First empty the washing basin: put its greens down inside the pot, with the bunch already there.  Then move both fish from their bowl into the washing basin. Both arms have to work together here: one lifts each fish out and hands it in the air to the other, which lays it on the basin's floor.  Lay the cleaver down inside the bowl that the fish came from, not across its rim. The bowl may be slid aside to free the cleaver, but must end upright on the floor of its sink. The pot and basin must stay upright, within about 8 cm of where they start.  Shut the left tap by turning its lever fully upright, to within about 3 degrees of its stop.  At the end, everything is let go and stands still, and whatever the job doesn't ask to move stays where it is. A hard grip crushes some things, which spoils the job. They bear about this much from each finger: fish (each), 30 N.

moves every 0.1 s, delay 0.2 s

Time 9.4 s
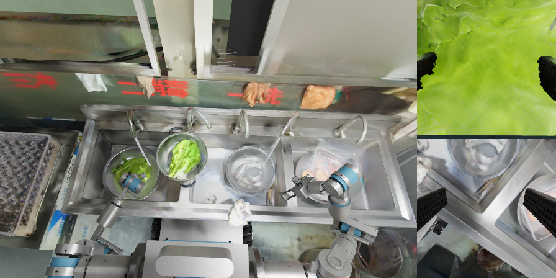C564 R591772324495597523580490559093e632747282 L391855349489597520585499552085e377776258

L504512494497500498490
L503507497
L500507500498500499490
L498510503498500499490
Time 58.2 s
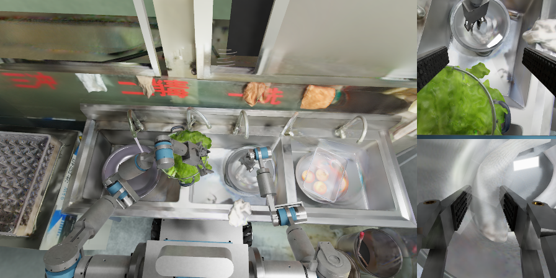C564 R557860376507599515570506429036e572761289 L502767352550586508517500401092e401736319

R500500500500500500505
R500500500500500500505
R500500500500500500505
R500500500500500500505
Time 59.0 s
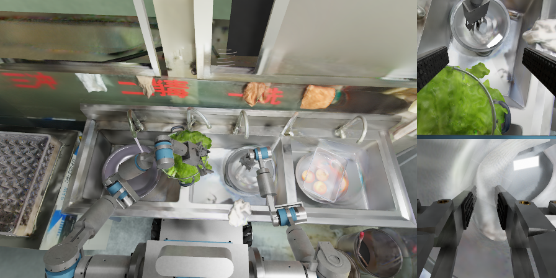C564 R557860377507599515570506429023e572762289 L502767352550586508517500401092e401736319

R500500500500500500505
R500500500500500500505
R500500500500500500505
R500500500500500500505
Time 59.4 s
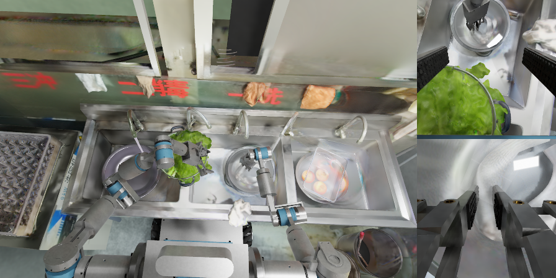C564 R557860377507599515570506429017e572762289 L502767352550586508517500401092e401736319

R500500500500500500505
R500500500500500500505
R500500500500500500505
hold
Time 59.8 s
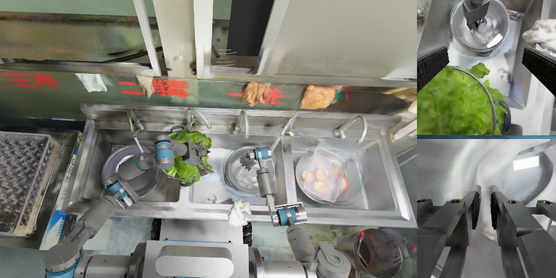C564 R557860377507599515570506429010e572762289 L502767352550586508517500401092e401736319

hold
hold
hold
R500500500500500500540
R500500500500500500540
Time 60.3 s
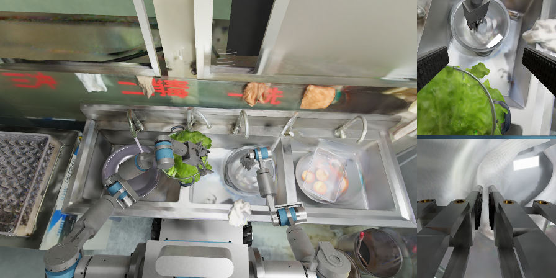C564 R557860377507599515570506429008e572762289 L502767352550586508517500401092e401736319

R500500500500500500540
R500500500500500500528
R500500500500500500516
R500500500500500500506
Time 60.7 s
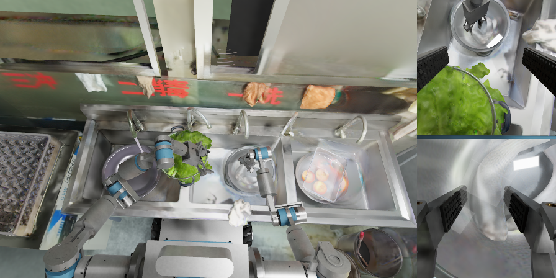C564 R557860377507599515570506429059e572762289 L502767352550586508517500401092e401736319

hold
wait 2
R500504500
R500507500
R500508500
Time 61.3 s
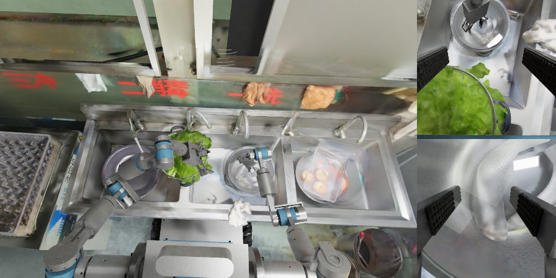C564 R557860376507599515570506429064e572761289 L502767352550586508517500401092e401736319

R500507500500501500500
R500506501
R500505501
R500505500
